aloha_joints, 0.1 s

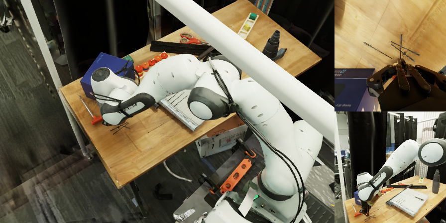R joints 14 48 8 -89 -9 136 1, 658 247 14, -1 -1 -100, -41 91 -1, 1. Camera -41 552 1234, 40 -36 -84, -67 -74 -1
[0.241, 0.831, 0.143, -1.553, -0.156, 2.380, 0.012, 0.02]

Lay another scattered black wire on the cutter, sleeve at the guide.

[0.241, 0.812, 0.144, -1.560, -0.153, 2.368, 0.011, 0.00]
